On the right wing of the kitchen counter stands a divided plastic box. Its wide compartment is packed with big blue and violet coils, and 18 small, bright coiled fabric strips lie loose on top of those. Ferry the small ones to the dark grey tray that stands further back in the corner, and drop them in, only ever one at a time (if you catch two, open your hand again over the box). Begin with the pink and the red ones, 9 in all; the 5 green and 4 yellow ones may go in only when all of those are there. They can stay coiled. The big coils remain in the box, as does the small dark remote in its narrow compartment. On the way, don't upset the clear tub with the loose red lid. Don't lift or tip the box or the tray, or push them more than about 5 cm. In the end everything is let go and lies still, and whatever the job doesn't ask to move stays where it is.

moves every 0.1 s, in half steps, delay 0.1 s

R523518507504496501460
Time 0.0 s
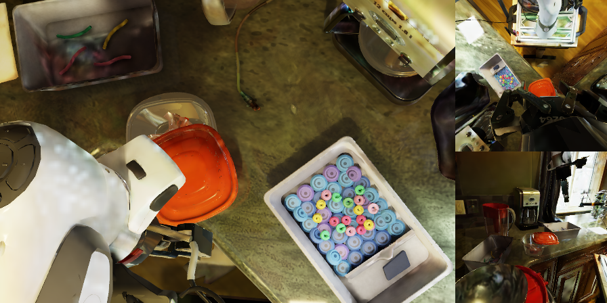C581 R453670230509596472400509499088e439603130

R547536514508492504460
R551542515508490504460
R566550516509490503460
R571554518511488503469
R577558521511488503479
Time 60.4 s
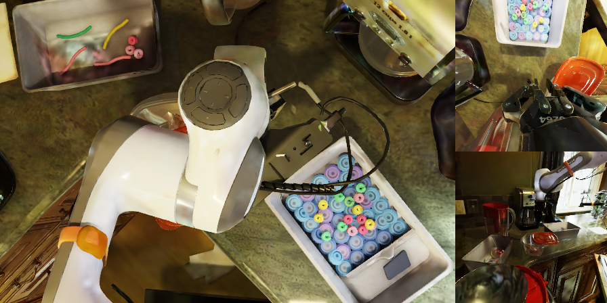C581 R475716271499600498425498434029e446607164

R555498444503462497500
R562498439503462497500
R565498436503458497500
R555498444503462497500
R560496440503460497500
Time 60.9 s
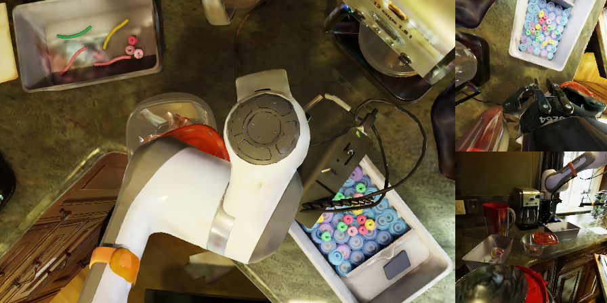C581 R487716263498600498443498418029e447606160

R563496437503456497500
R555496444505462496500
R560498440505460496500
R563498437503456497500
R553498444503462497500
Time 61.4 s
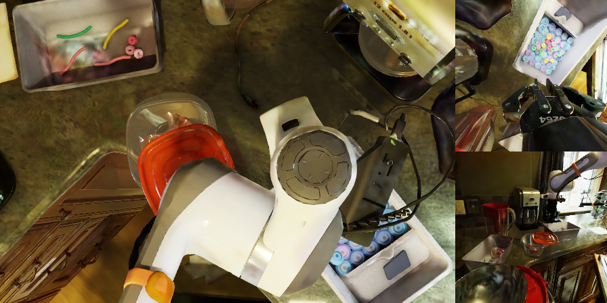C581 R497716255498600499462498408029e448605156

R558498441503460497500
R564500439503456495500
R554500446503462495500
R555506444503466495500
R552508447503468497500
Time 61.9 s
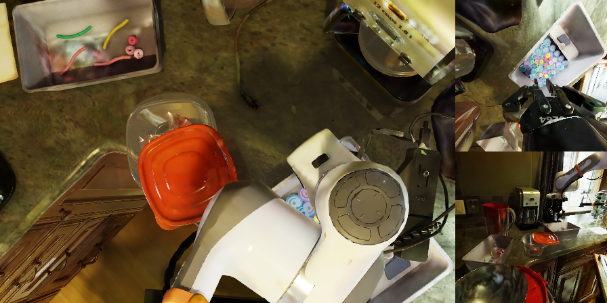C581 R509716246498600499487499401029e450605153

R550510448503470497500
R537508458501478497500
R527514466501486497500
R521518474501492497500
R518522477501494496500
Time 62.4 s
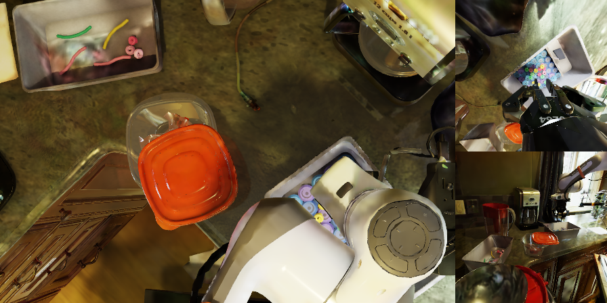C581 R517718239498600499500499400029e451605152

R518524477
R518524479
R519522481
R519522481
R519520481
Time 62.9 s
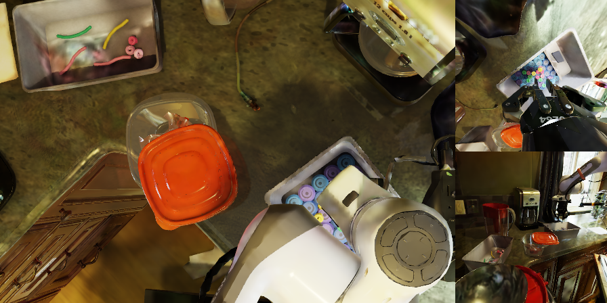C581 R519721237499600499501499400029e452605153

R516518484
R513514487
R509512489
R508508491
R506508492
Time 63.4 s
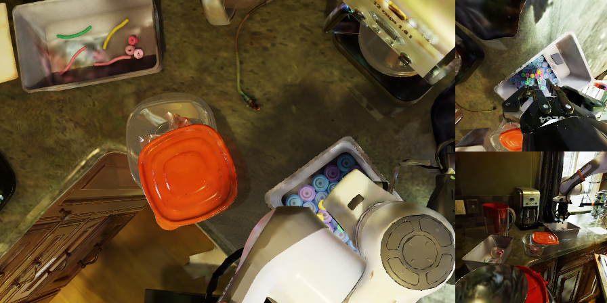C581 R521722236499600499501499400029e452605154

R506508492
R506508492
R505506490
R504504492
R501500496
hold
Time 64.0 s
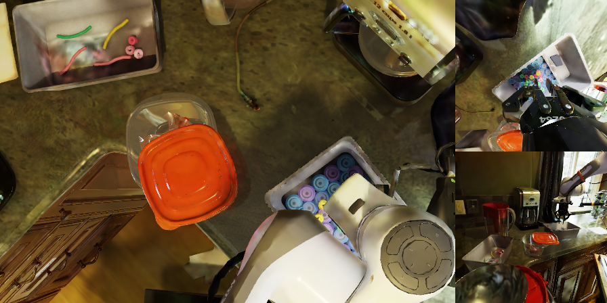C581 R522724235500600499502499400029e452605153

hold
R498496501
R498496501
R498496501
R498496501
R498496501
R498498501
R497498499
hold
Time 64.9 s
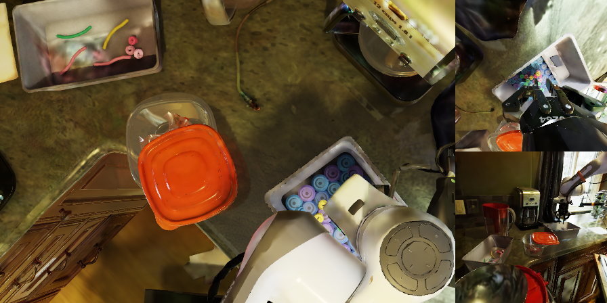C581 R522723235500600500502500400029e452605154

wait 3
R503530503
R509558508
R515584514
R515596514
R513600513
R508580510
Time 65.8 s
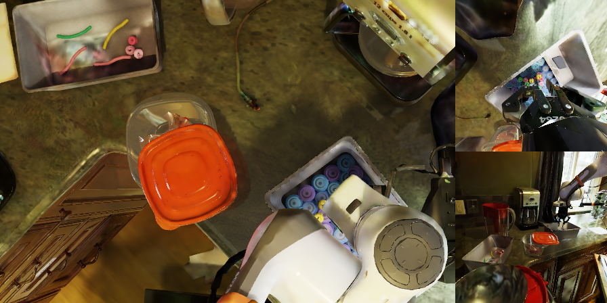C581 R522731234501600499503499400029e454606157

R505560509
R505536509
R504520511
R504512511
R504510511
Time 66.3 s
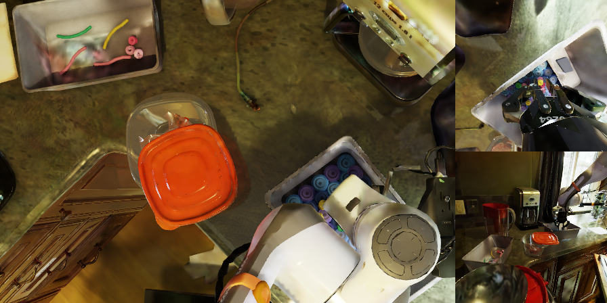C581 R523741234501600498503498400029e456608163

R504510511
R503510509
R504508507
R504506505
R504502505500500500471
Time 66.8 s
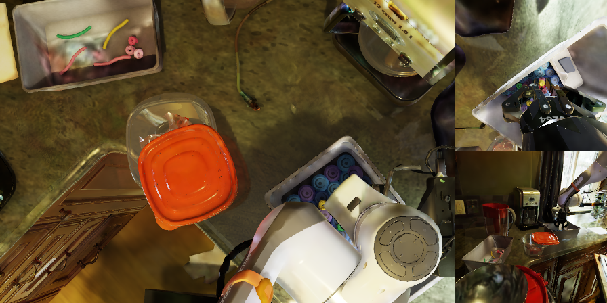C581 R523742235500600500502500400029e457608164

R504498505500500500471
R503498503500500500474
R501498502500500500483
R500500500501500502486
R499500498501500502486
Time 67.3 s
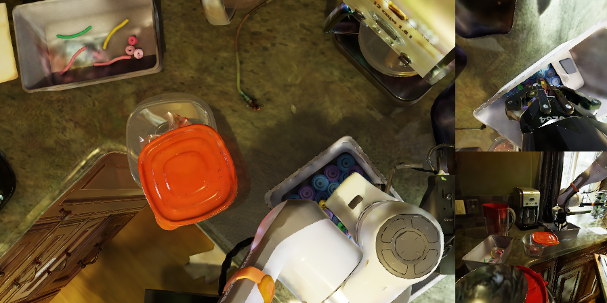C581 R523742236500600500502500400014e457609165

R499500498500500500486
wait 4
R492468490
R485438482
R463436460
R443444437
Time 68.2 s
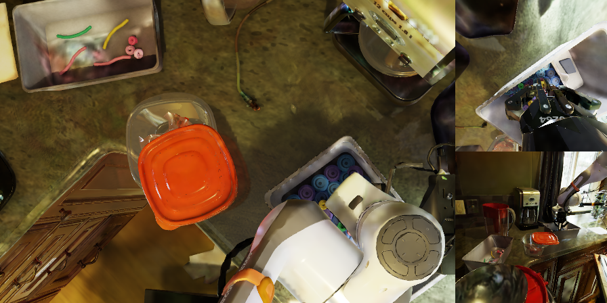C581 R523739236501600500503500400014e456608163

R440464434
R437504430
R440538434
R454540450
R470528468499504498514
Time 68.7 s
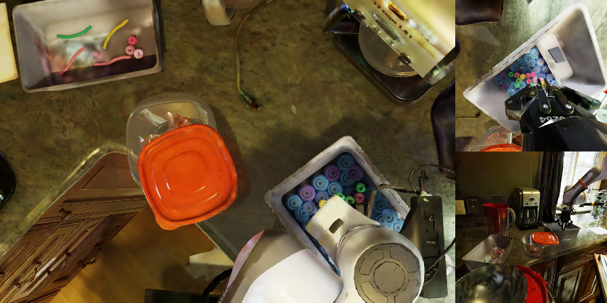C581 R515738227499600500504500400014e453605154

R484508482501504497511
R491498491501504497511
R493494492
R491494492
R491494492
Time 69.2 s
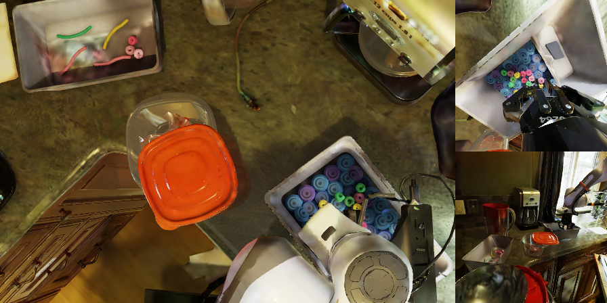C581 R513741225499600499503499400025e452605153

R492496494
R495496497
hold
hold
hold
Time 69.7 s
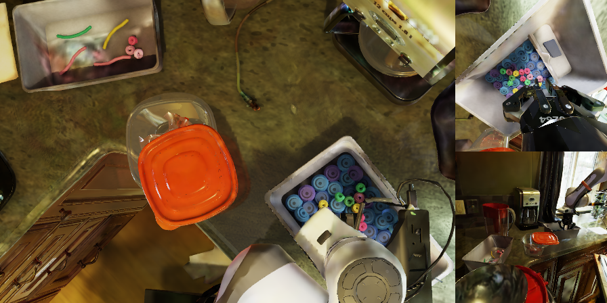C581 R512740224500600500502500400025e451604151

R507474508
R515446514
R534432531
R550426542
R549440540
R542460532495500504500
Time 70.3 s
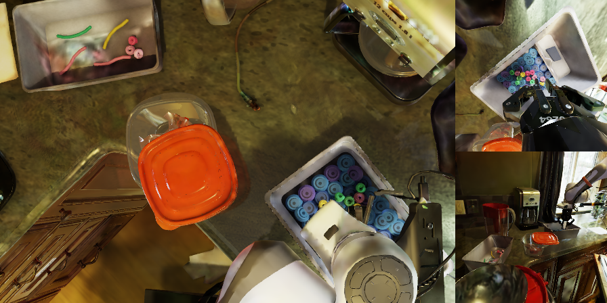C581 R517731228502600502502502400025e451604149

R532480525493498504500
R526494521494498506500
R523500518494498506500
R521500518494498506500
R519498519494498506500
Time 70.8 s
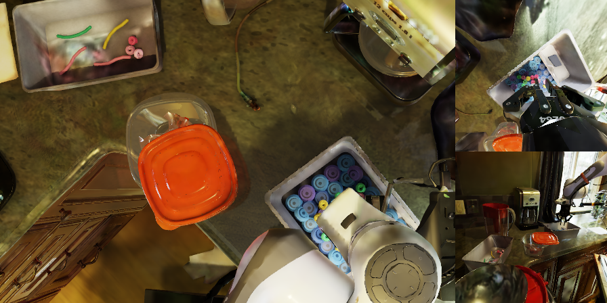C581 R522726232503600503501502400025e451604150

R517496520494498508500
R514498516494498508500
R511500513496498508500
R506504511496496508500
R503504509496496508500
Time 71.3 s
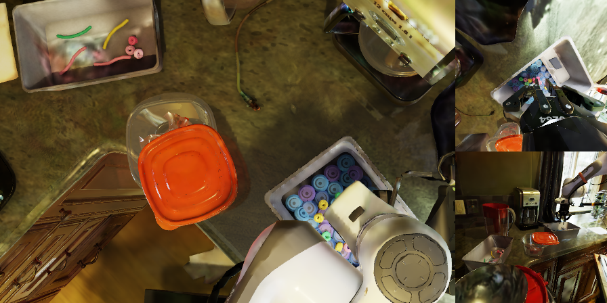C581 R524725233504600502501502400025e452605152

R503506509496496508500
R503504509496496508500
R503504509496496508500
R504504507
R503504503
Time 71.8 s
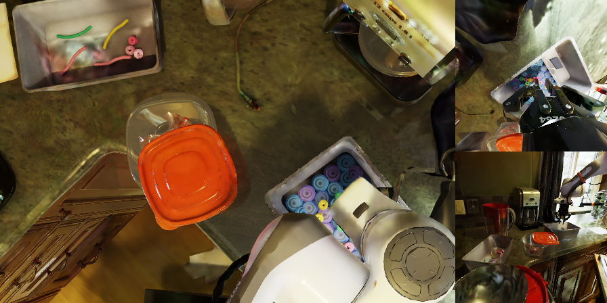C581 R524725234501600500502500400025e453605154

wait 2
R497498497
R497496497
R497496497
R497496499
R497496499
R497496499
R497496499
R481496481502514499500
R468496466502524499500
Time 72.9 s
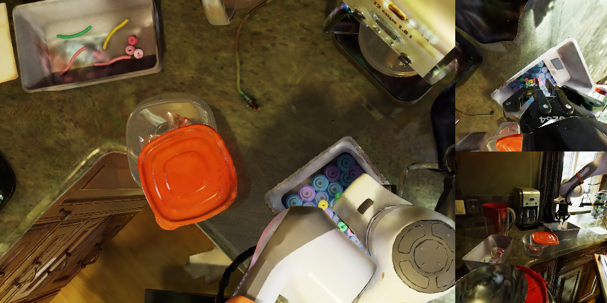C581 R525726235500600500502500400025e454606155

R458498455500532500500
R464500461499524498500
R466500463499522496500
R472500465499520496500
R474502466498520494500
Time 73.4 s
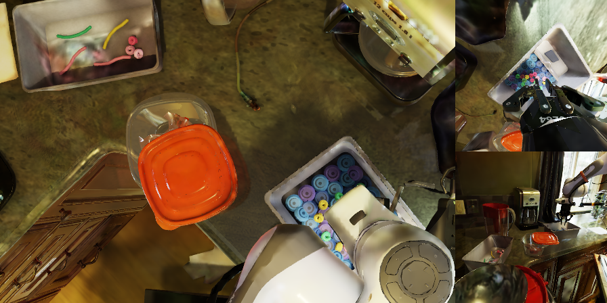C581 R519725230498600500489500401025e451604150

R477502470500518494500
R480502473500516494500
R482502477500516494500
R485502480500516494500
R487502479499514492500
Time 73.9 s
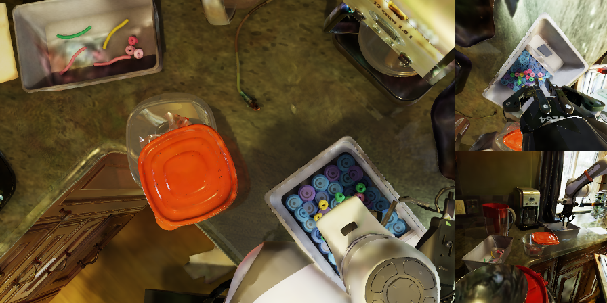C581 R515725226497600500480499402025e450603145

R492502484499512492500
R496502487499508492500
R499502492499506492500
R502504493499504492500
R503504495499504492500
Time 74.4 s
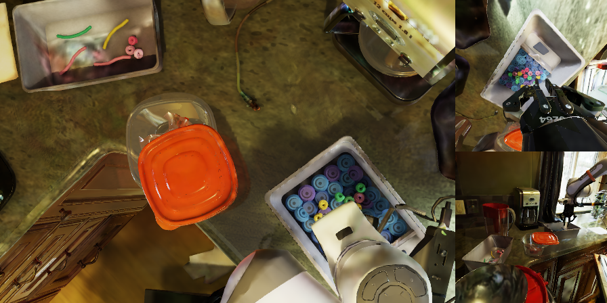C581 R514725225497600500476499403025e449603143

R504504494500504494500
R503504495502504493500
R505502496
R504502499
hold
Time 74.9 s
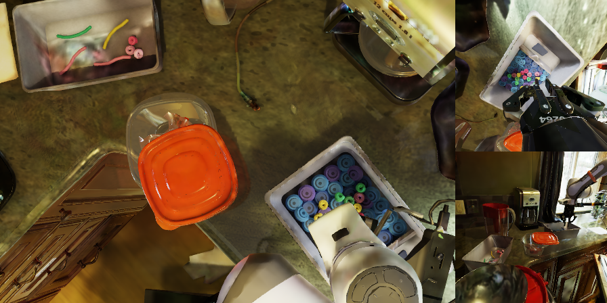C581 R514725224500600500474500403025e448603142

hold
hold
hold
R504530505
R506560511
R509580514
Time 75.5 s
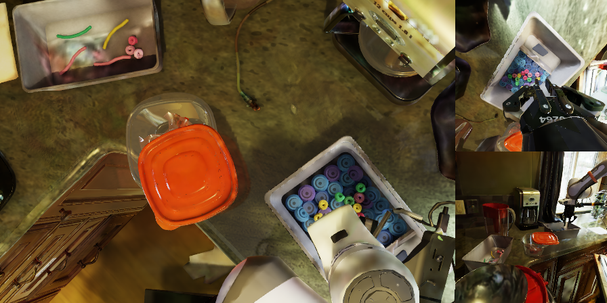C581 R514726224501600501474501403025e448603142

R505590509
R502592506
R499574504
R497558503
R498534507499496504500
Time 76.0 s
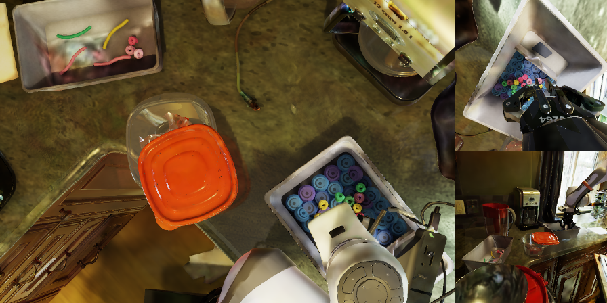C581 R514739223502600500472500404025e451604150

R499520509501496504500
R499510511501496504500
R499508511501496504500
R499508509501496504500
R499508509501496504500
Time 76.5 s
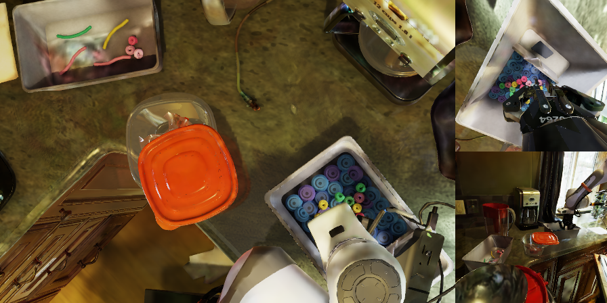C581 R514742223502600500472500404025e452605152

R501508508
R504506505
R506512504
R505516503
R505514503
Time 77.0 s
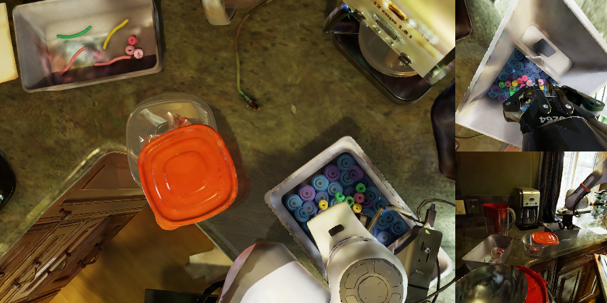C581 R514743224500600500474500403025e453605154

R503508501
R500506500498500501474
R498506501498500501474
R498506501498500501477
R498506501498500501485
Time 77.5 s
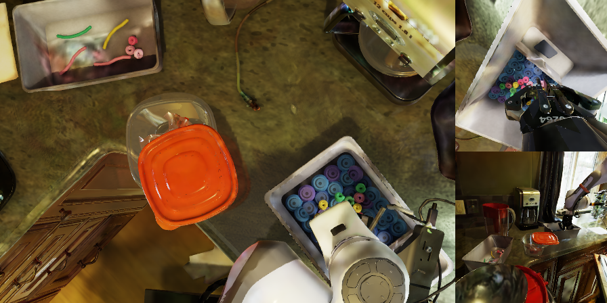C581 R514744224500600501474501403015e453605155

R498506501498500501485
R498506501498500501485
R498506501
R498506501
R497506499
R497506499
R497466499
R498428501
R486392509
R476364516
R455360530
R439368539
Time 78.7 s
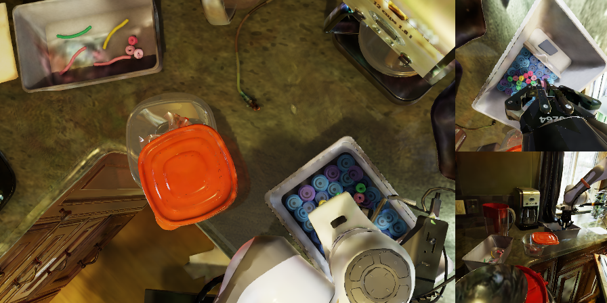C581 R513733228499600501476501403014e451604150

R451406525
R472442503497504497490
R493468485495504497490
R503480476495506497490
R503482476495506497490
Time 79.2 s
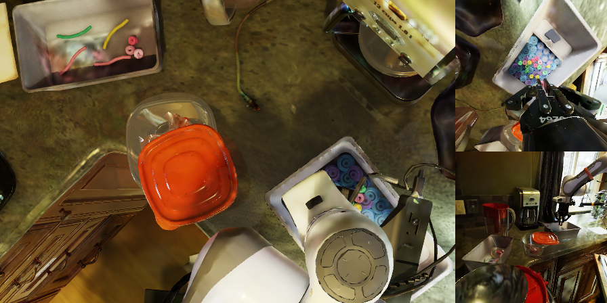C581 R506722235499600503477502403014e447603144

R503482478495506497490
R504482480495504497490
R504484486
R502488493
R499496498
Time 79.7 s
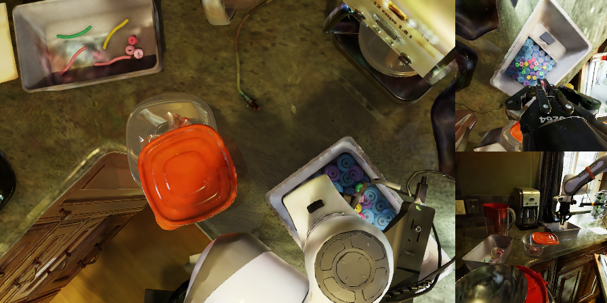C581 R506720232500600500475500403014e447603142

hold
R497504503
R498504501
R500504500
R502504499
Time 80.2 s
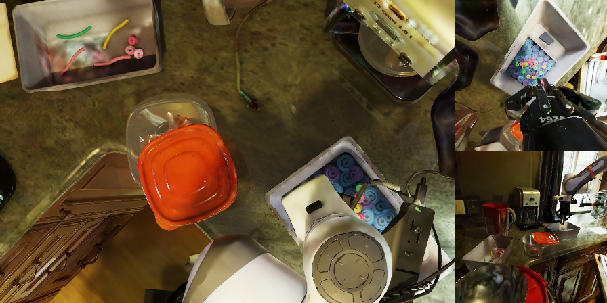C581 R506719232500600500474500403014e446603141

R502504499
R500504500
R500504500
R500504500
R479496520
R458486539
R445478550
R432478563
R428480568
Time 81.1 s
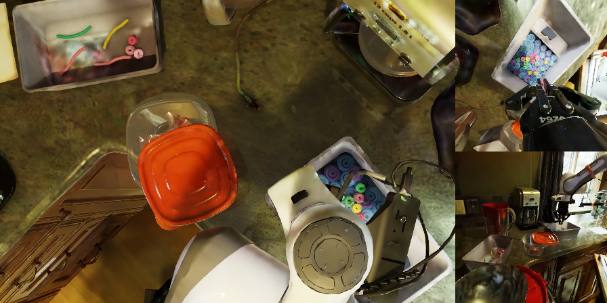C581 R501718236501600499475499403014e446603142

R427484571
R425490573
R424494576
R424498576
R423498578
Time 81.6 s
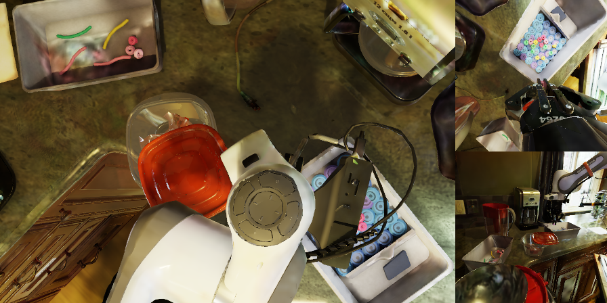C581 R487716247502600499476500403014e444603145

R423498578
R421496579501504504490
R421496579501504504490
R421496579502504506490
R421498579500502506490
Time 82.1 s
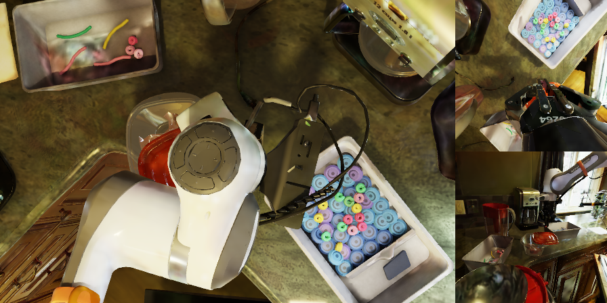C581 R473716259503600500475501403014e444604152

R421498579500502506490
R422498581
R420498582
R420498582
R419498580
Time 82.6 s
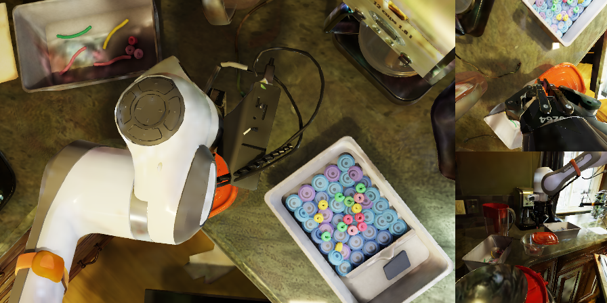C581 R460716271502600500475501403014e443606160

R419498580
R419498580
R418496582
R418498582
R418498582
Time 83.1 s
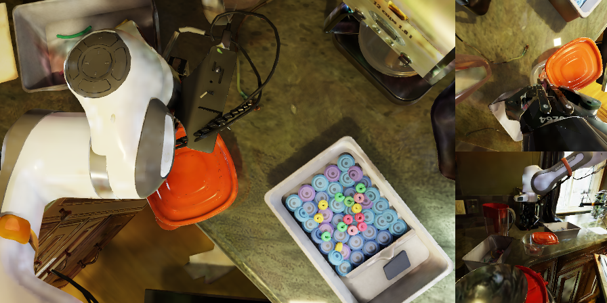C581 R445716283501600501475501403014e441609170

R420498582
R422498583
R422498583
R422500583
R423500585
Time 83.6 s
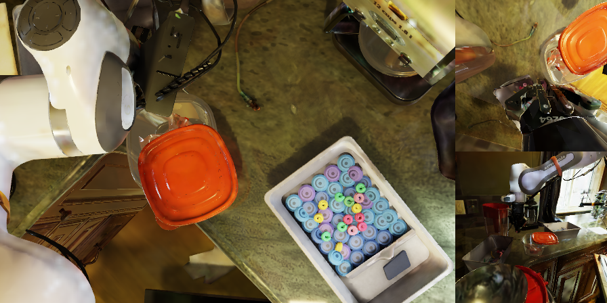C581 R431716295500600501475500403014e439614180

R423504585
R423510585
R423514585
R429532578
R434548575
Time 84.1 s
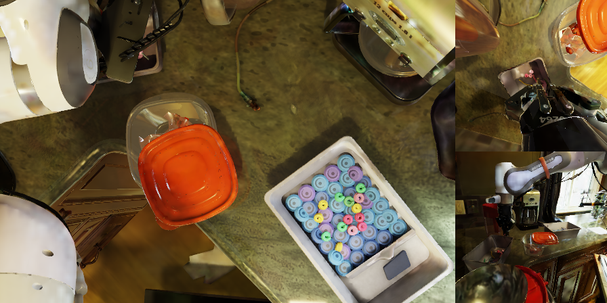C581 R417717307499600500475500403014e436622191

R442558568
R459546554
R472546541
R481540532
R485538526
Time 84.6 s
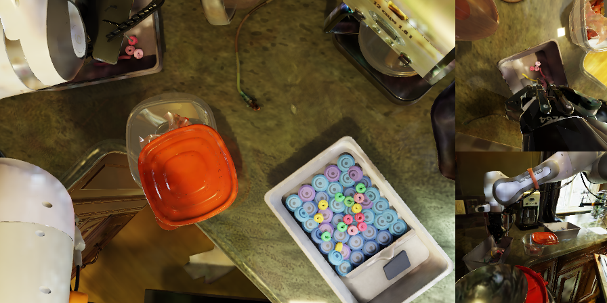C581 R409727315499600499474499403014e433631200

R485536524
R483532525
R483526525
R483522525506500498490
R483516525506500500490
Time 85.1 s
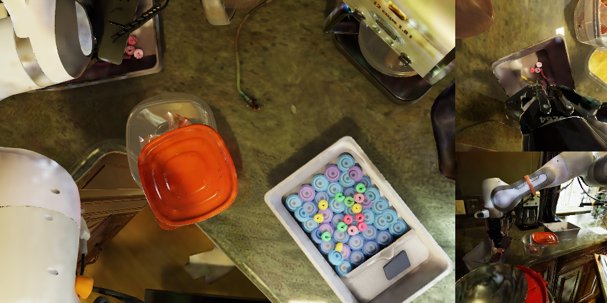C581 R409734315500600497474497403014e432634203

R485516526506500500521
R485518526508500499521
R485518526508500499521
R487514523506500500513
R488508521506498500500
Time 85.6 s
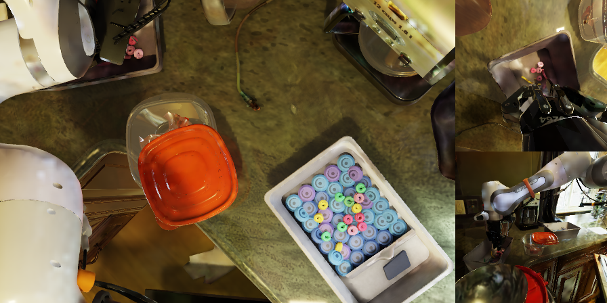C581 R409737316500600497474497404033e432636204

R488502521506498500500
R488500521506498500500
R488500521506498500500
R488500521506498500500
R489502518
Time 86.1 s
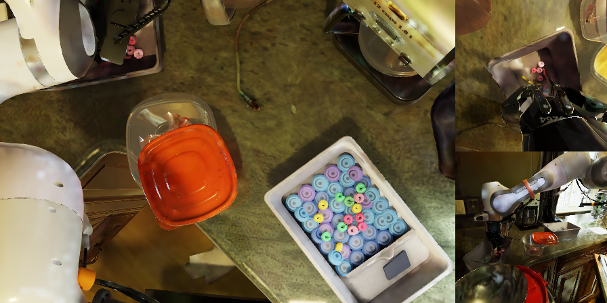C581 R408737316499600498474498403036e432636204

R494502513
R498502507
R501502504
R504500501
R504498501
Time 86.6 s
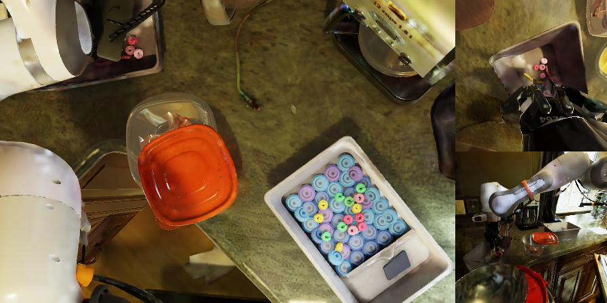C581 R406738318499600500475500403036e431637205

hold
hold
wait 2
R503472495500500500494
R506444492500500500494
R521406480499502498500
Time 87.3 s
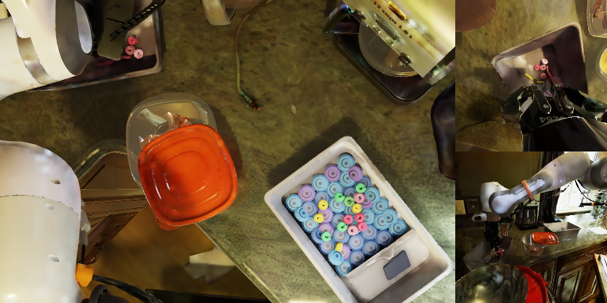C581 R407737319500600501474501403031e431637204

R536376463
R555386444496504499500
R569408429494504500500
R577440415494504502500
R580470406492502503500
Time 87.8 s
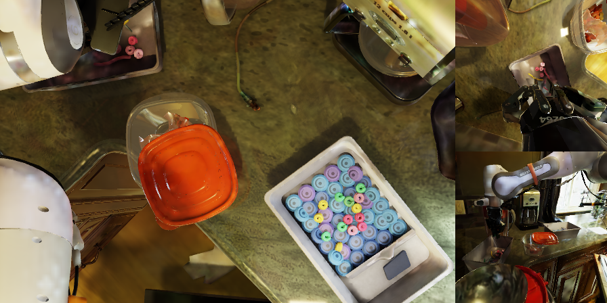C581 R414719318501600503472503404029e433629199

R580486399492502503500
R576494399495502504500
R573496402497502505500
R571496403498502507500
R570496405498500507500
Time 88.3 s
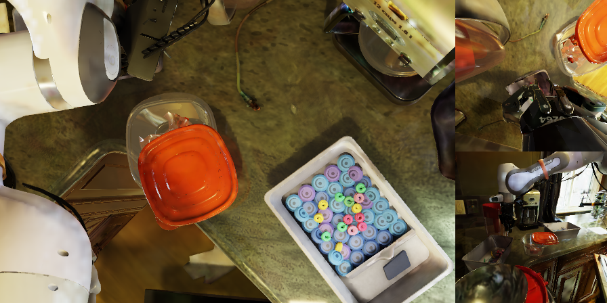C581 R430717306503600500468501405029e438620189

R570496405500500506500
R570496407500502506500
R568498406500502506500
R566496406503502508500
R566496408503500508500
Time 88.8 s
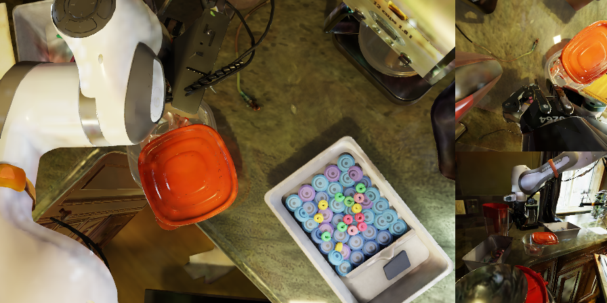C581 R446716295503600499466500406029e442614180

R566496408502500506500
R565498409502502506500
R563498411502502506500
R563498411503502508500
R564498413503502508500
